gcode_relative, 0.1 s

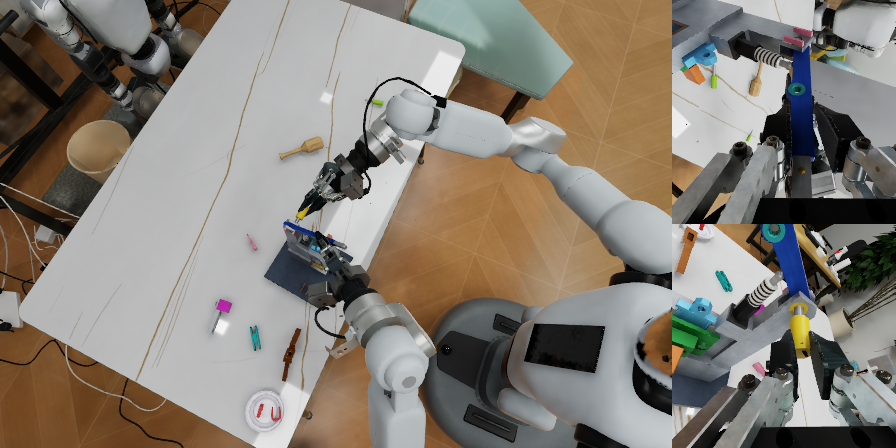R 644 -53 234, 43 83 -35, 69 -6 72, 15. L 577 -2 277, 70 -55 -46, 50 -8 86, 24. Camera 450 205 1100, 13 -28 -95, -91 -41 0

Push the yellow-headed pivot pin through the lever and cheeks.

T1 G91 G1 X0.3 Y1.3 Z0.7 A0.0 B0.0 C0.0 S0.0
T2 G91 G1 X0.0 Y0.0 Z0.0 A0.0 B0.0 C0.0 S23.6
